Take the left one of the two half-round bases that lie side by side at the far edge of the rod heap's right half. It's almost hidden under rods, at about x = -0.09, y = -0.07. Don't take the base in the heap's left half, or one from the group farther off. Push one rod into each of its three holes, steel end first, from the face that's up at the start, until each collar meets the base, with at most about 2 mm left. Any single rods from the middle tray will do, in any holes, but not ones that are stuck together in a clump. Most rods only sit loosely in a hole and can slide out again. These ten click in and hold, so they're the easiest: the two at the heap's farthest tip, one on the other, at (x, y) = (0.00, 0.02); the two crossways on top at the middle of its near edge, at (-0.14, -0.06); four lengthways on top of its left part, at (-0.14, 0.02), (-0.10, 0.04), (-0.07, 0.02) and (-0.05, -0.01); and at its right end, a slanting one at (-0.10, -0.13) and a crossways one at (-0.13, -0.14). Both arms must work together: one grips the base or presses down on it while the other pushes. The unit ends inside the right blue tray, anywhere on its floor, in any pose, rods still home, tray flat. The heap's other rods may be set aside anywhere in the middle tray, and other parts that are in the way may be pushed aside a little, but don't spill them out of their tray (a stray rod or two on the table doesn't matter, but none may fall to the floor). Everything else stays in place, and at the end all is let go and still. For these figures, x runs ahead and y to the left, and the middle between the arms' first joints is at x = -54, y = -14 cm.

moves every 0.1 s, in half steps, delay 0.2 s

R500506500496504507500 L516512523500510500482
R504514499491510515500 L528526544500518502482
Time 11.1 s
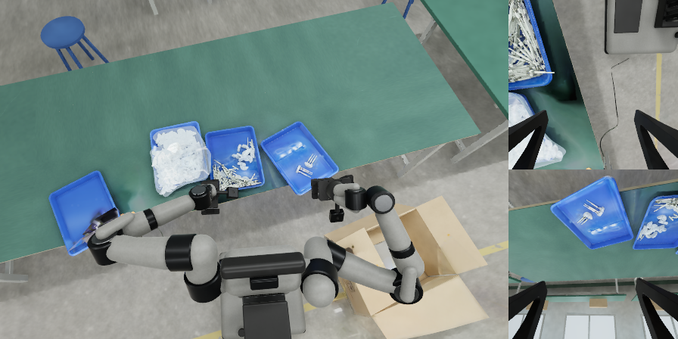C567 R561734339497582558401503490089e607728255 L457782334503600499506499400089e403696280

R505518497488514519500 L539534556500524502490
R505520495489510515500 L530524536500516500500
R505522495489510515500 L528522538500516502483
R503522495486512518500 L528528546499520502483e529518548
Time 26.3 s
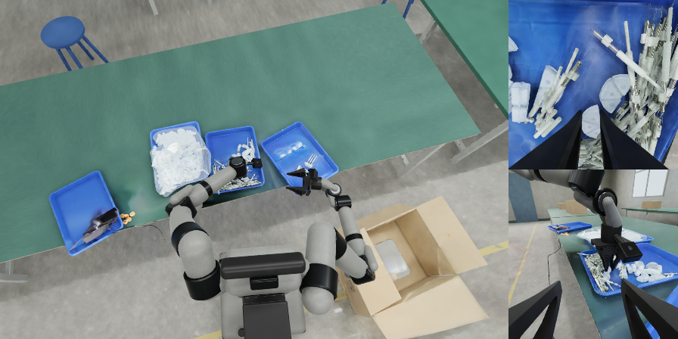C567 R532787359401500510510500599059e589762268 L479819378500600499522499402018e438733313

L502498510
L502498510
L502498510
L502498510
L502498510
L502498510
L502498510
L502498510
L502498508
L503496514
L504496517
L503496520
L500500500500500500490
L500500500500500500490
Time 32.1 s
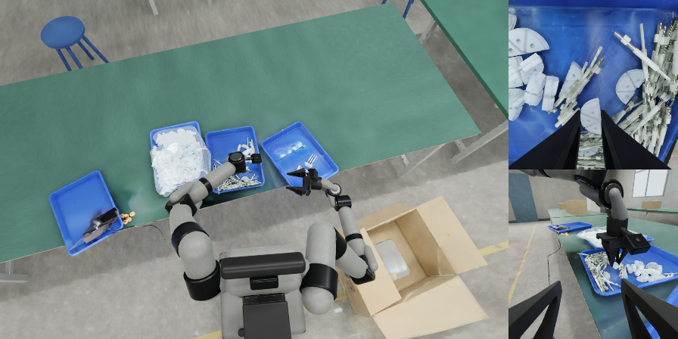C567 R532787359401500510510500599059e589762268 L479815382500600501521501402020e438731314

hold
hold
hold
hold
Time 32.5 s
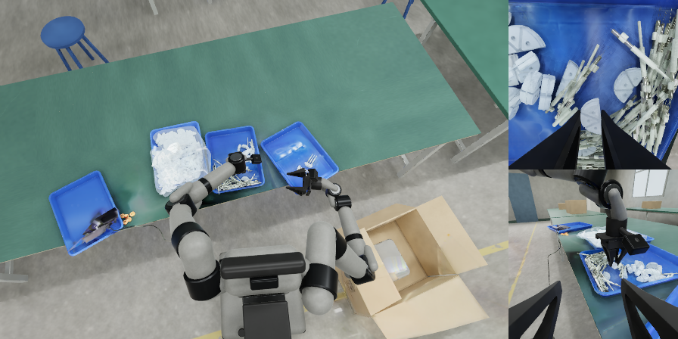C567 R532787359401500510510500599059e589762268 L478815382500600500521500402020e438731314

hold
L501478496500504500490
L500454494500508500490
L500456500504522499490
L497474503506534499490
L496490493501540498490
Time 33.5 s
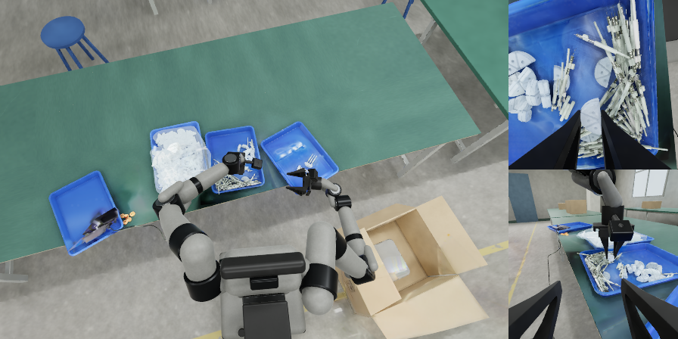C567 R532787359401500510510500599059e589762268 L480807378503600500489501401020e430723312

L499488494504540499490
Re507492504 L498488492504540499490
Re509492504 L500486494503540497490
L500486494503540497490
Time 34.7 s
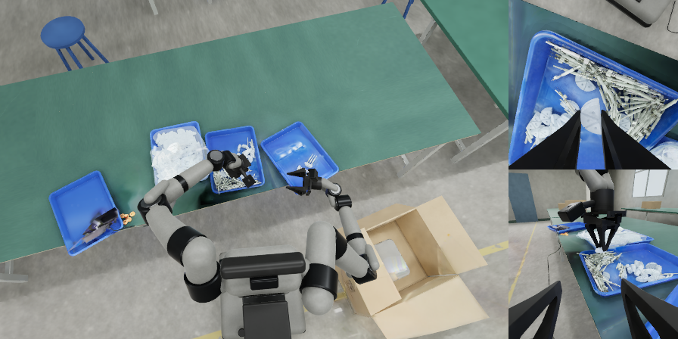C567 R532787359401500510510500599059e590761269 L482800371510599501417509445020e423714309

R442508515498496500500 L502484501505536497490
R449504511 L503490503503522497490
R453502516 L505490503503524497490
R443510519501498498500 L510488499503534497490
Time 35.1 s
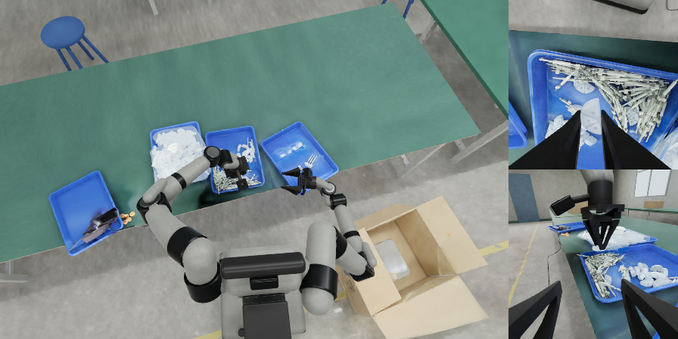C567 R525788360400499508508500600059e588762272 L481797370511599500406511467020e423712309

R447506511 L509488502503524497490
R450504515500496502500 L511488501503524497490
R445508520 L510488498503532495490
R448504513 L509488502503524495490
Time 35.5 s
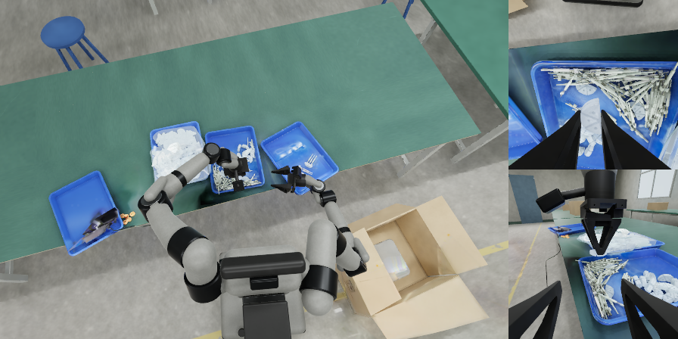C567 R515789363400500506506500600059e583764276 L481796368512599499402512485020e424711310

R451502510500496500500 L509488502503522495490
R454506516 L508490498503526497490
R450504515498496500500 L508490498503526497490
R469500508 L509492502501514498490
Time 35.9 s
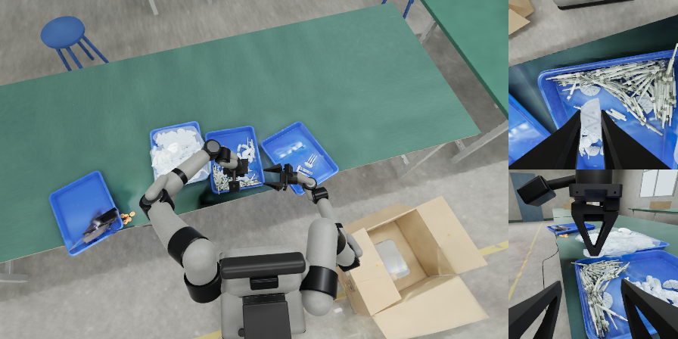C567 R506791366400500505505500600059e578766280 L482794367513599498401513503020e425711311

R479502507 L505496505
R474504504 L505498505
R472506505 L505498503
R477504506500498500500 L505498503
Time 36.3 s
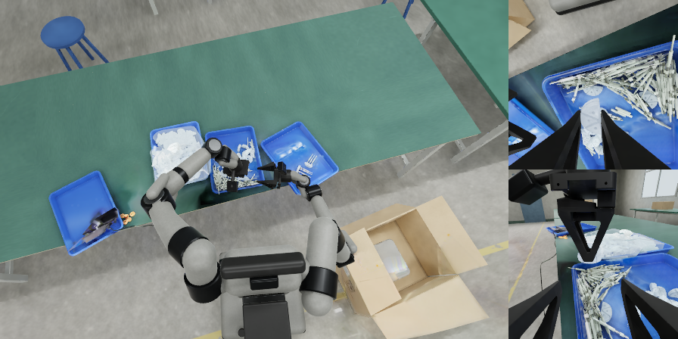C567 R500791367400499504504500600059e575767283 L482793367513599498402514511020e426711312

R483504506 L505498503
R484500504 L505498503
R486500502
R488502501
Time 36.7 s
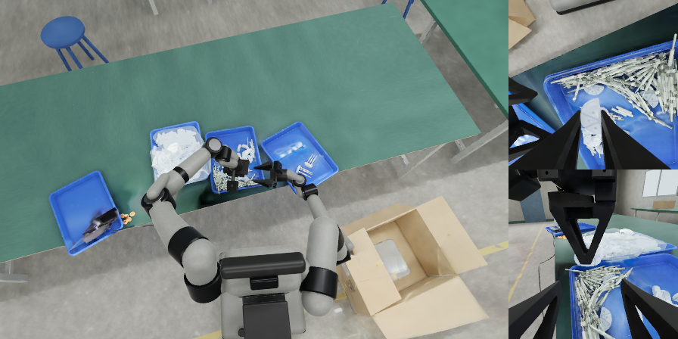C567 R496792368400499503503500600059e572768285 L482793367514599498402514512020e426711312

R488504501
R486502502500498498500
R490500502
R495500503
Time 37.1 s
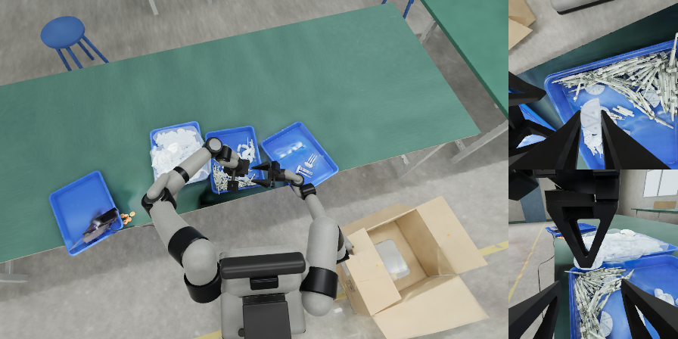C567 R494792369400499503503500600059e571768285 L483793368514599498402514512020e426711312

hold
hold
hold
hold
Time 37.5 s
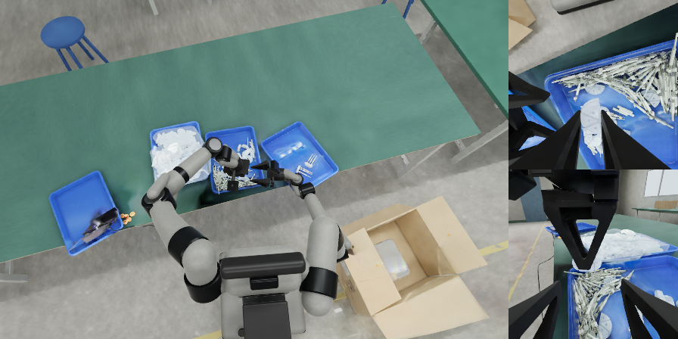C567 R493792369400500502502500600059e571768286 L483793368514599498402514512020e426711312

hold
hold
hold
R480502495499500496500
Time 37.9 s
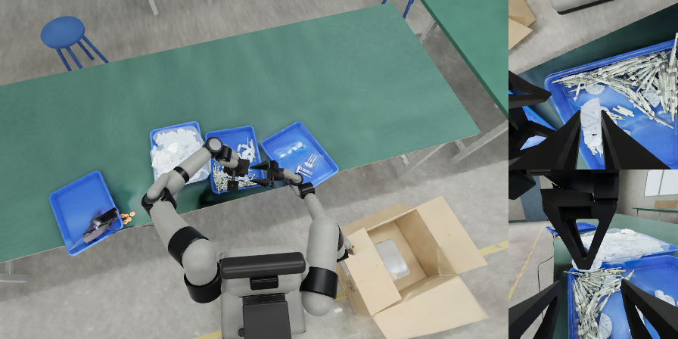C567 R493792369400500502502500600059e570768286 L483793368514599498402514512020e426711312

R463502493500500494500
R456498491500498494500
R477496498
R482496503
R480498501
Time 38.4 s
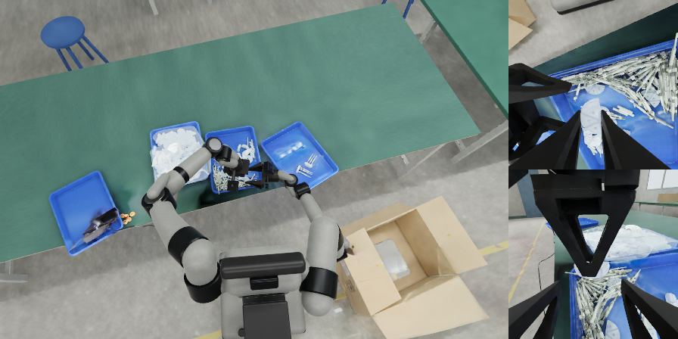C567 R487794368400504501501501600059e569768286 L483793368514599498402514512020e426711312

R477496500
R488498501
R490500502
R488500501
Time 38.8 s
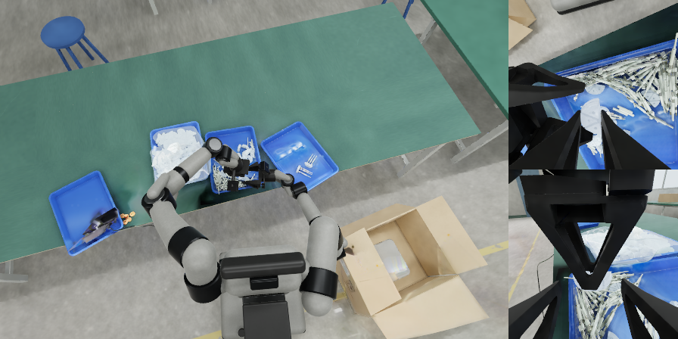C567 R484793367400504501501501600059e568768287 L483793368514599498402514512020e426711312

R485500500
R488500501
R488500503
R490502501
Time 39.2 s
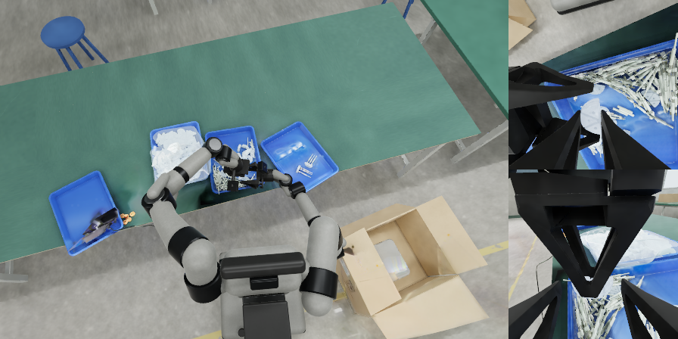C567 R482793368400504501501501600059e567769287 L483793368514599498402514512020e426711312

R494500501500502500460
R498500500500502500460
R500500500500500500460
R500502500500500500461
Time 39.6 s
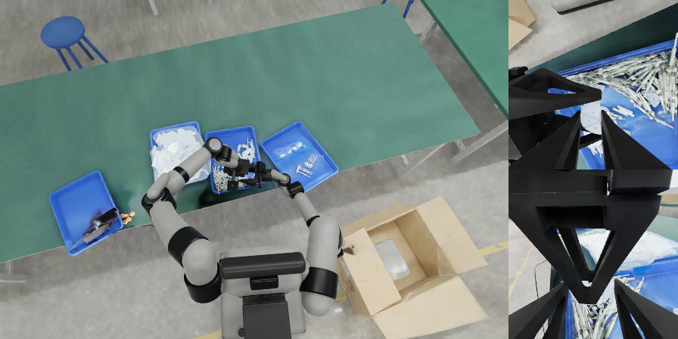C567 R480793368400504502502501600042e566769288 L483793368514599498402514512020e426711312

R500500500500500500461
R500500500500500500461
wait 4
L500502498500500500514
L500500498500500500513
L500500500500500500512
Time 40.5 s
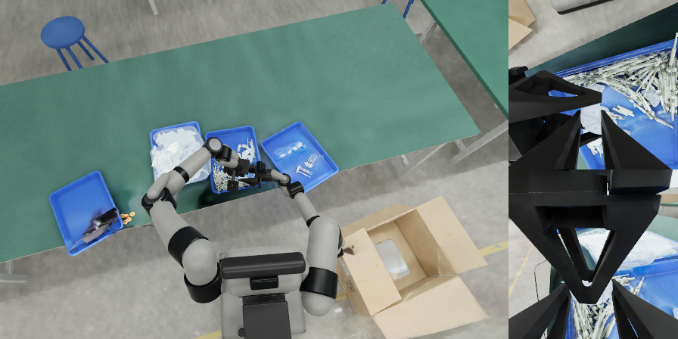C567 R480793368400504502502501600039e566769288 L483793368514599498402514512020e426711312

hold
hold
hold
hold
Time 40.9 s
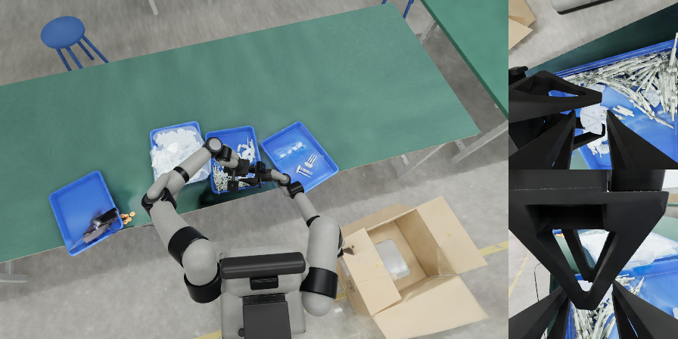C567 R480793368400504502502501600039e566769288 L483793368514599498402514512031e426711312

L498478500
L498456500
L478476512504486499500
L459512517504472501500
R502500501516494496490 L446542516502462501500
R505498503529488493490 L448550513502464501500
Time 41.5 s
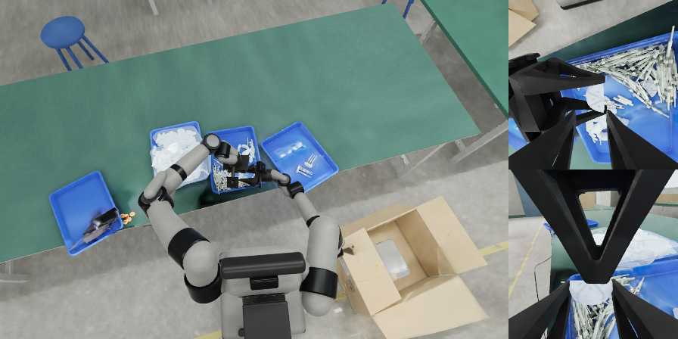C567 R480793368400504502502501600039e566769288 L482787370516599501401516507031e425708311

R508496506537484491490 L453548512504464499495
R508494508537484491490 L456548513504464499495
R509494512536484489490 L452550514502464500494
R511494512536486489490 L452550514502464500500
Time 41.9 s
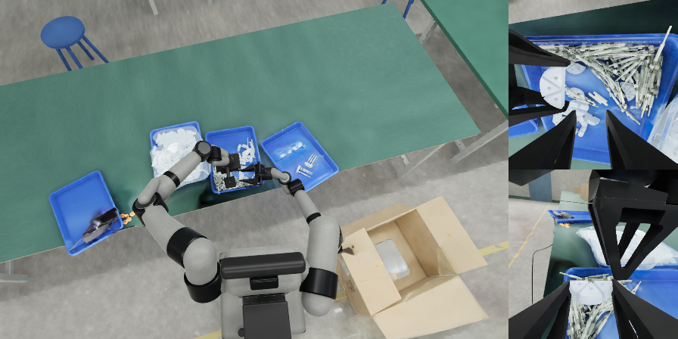C567 R480794368401510495493482598039e565767291 L473795375515599509403516481028e420710308

R511494512536486489490 L456548515504464499500
R511496512536486489490 L454550514504464499500
R509498512532486490490 L471552509502478500500
R509496510529488493490 L485550506498492500500
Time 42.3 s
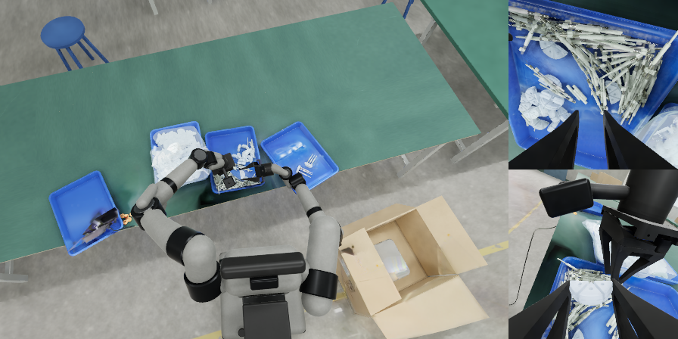C567 R482793369403520488481459589039e564765297 L466803379513598515410518460025e419715305

R506496509523490494490 L497540505
R508498508527490491490 L511520501
R511498510532486490490 L508508498
R511494512537486491490 L501504498
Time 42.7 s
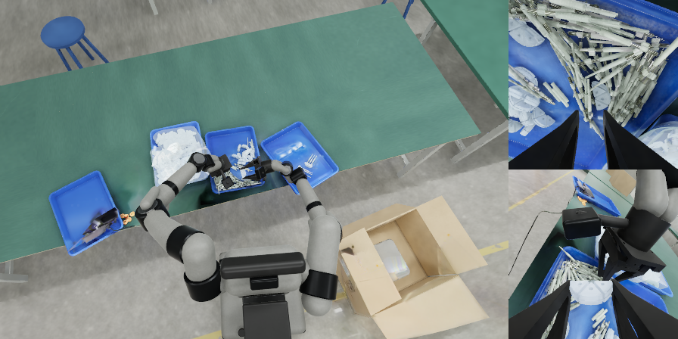C567 R483793370405528484470444577039e563763301 L462811381511598516413517453025e420719306

R510494514537486491490e485490520 L500504498
R509496512535486491490 L500504498
R509498510534486489490
R509496510536486489490
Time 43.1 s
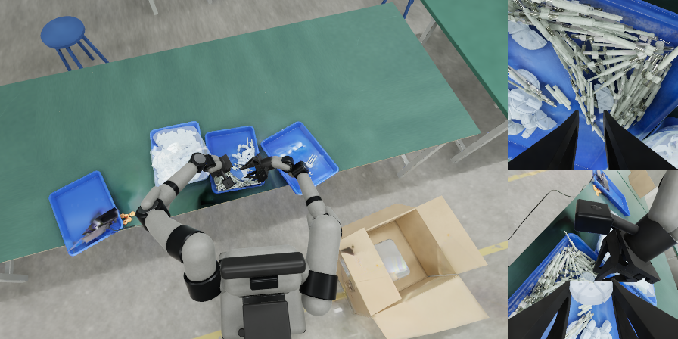C567 R485793371409539483459429558039e561761305 L462812381511598516413518453025e420719306

R509494512537486491490
R507492513535486491490
R507492513535486491490
R507492513535486491490
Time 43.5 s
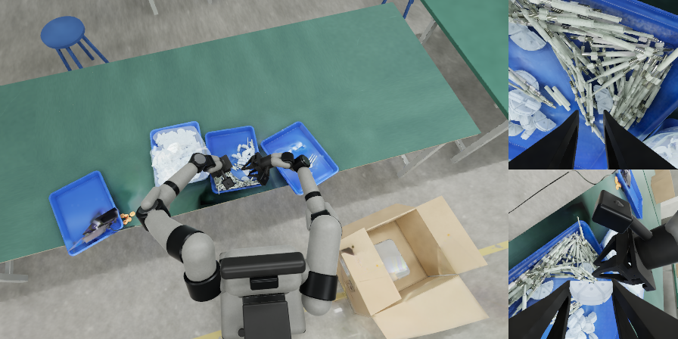C567 R486793372415551484447422534039e559759308 L462812380511598516413518453024e420720306

R507492511537486493490
R505490511537484493490
R504492509535486493490
R500498502519492495490
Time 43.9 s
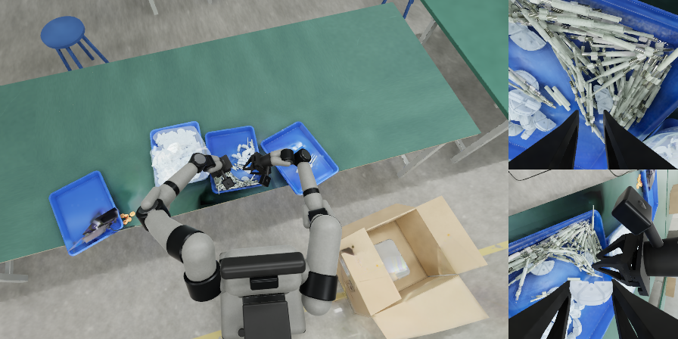C567 R488793374421561489439421507039e556758310 L462812380511598516413518453024e420720306

R498496500e505500497
R500510494e511500495
R505514497
R504504501
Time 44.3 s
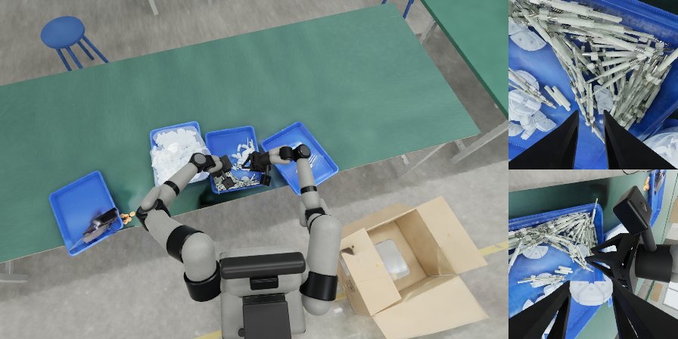C567 R488791375423563492437422494039e553758311 L462812380511598516413518453024e420720306

hold
R502504500
R502504500
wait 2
L500508502500500500485
L503516503500500500485
L504520501500500500492
L504520501
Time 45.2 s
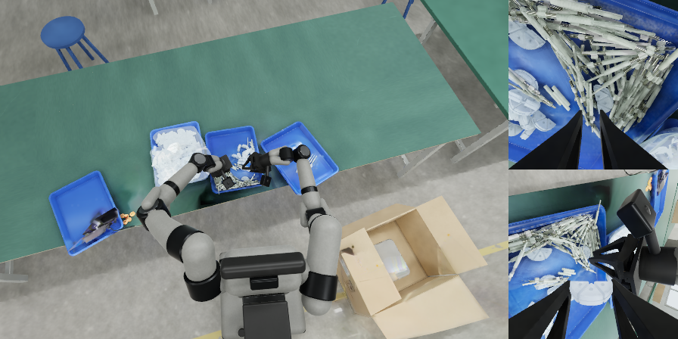C567 R488791375423564492437423494039e554758310 L462813381511598516413518453013e420720306

L503520503
L503518503
L504512499
L504504499500500498491
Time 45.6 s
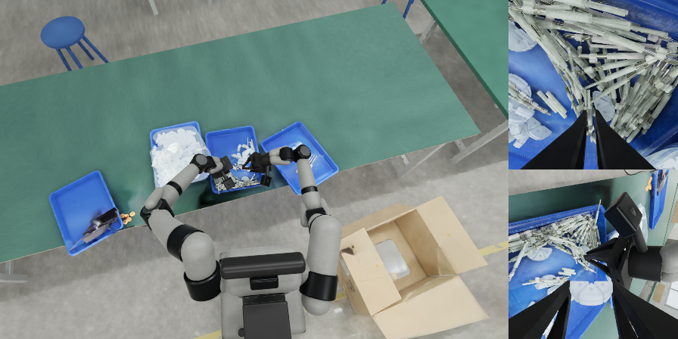C567 R488791375423564492437423494039e554758310 L462817382511598516413518453008e422722307

L504502499500500498491
L499504496
L499504496
L501504496
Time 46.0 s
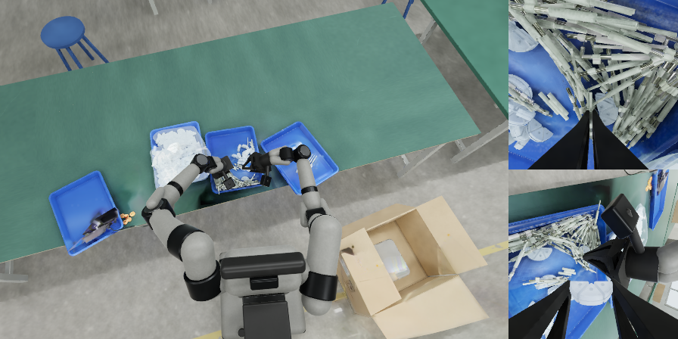C567 R488791375423564492437423494039e554758310 L463817382512598517413519453003e423723307

L499490496
L499478496
L498478500
L495486503
L493492504
L494494501
L494492501
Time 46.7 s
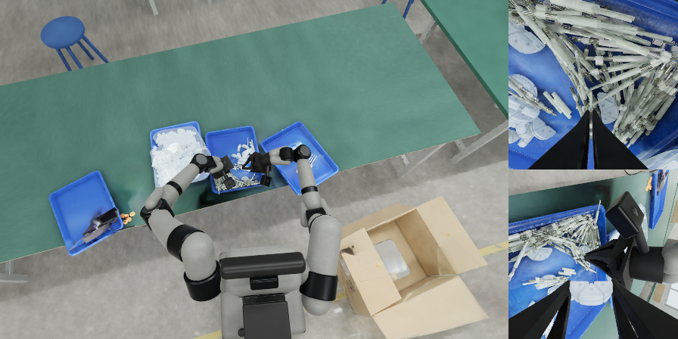C567 R488791375423564492437423494039e554758310 L463816381513598516414519453003e422722307

L494494501
L495494503
L499496502
hold
hold
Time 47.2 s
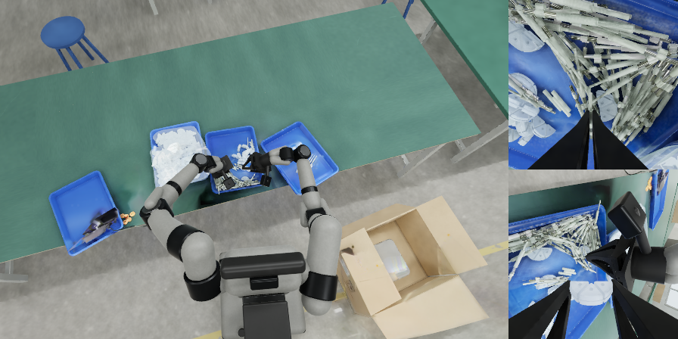C567 R488791375423564492437423494039e554758310 L463815382513598516414519453003e422722307

hold
L503472497
L505444495
L521438484506508490497
L532450471510514483497
L530474465508514482497
